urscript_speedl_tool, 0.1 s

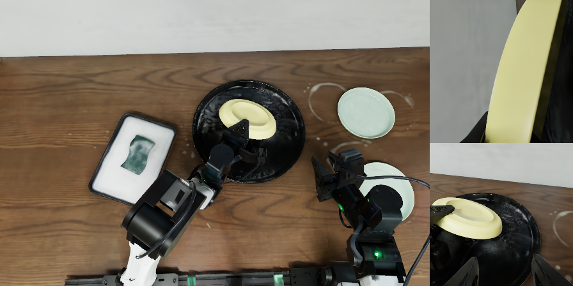R 261 690 221, -29 31 90, 95 1 31, 38. L 90 800 362, 47 16 87, -8 99 -13, 14. Camera 909, 1 94 35, 100 -1 0

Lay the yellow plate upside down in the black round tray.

speedl(in_tool([0.005, -0.005, 0.002, 0.00, 0.00, 0.00]), a=5) # right
rq_move(153) # right
speedl(in_tool([0.000, -0.014, -0.004, 0.03, 0.01, -0.05]), a=5) # left
rq_move(255) # left
